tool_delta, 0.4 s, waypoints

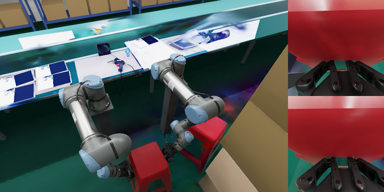R 140 1299 539, -62 74 -26, -39 0 92, 35. L -73 1299 449, 62 74 27, 39 1 -92, 35. Camera 1641, 0 72 69, 100 0 0

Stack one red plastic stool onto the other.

R553498439500500500500 L557501442500500500499
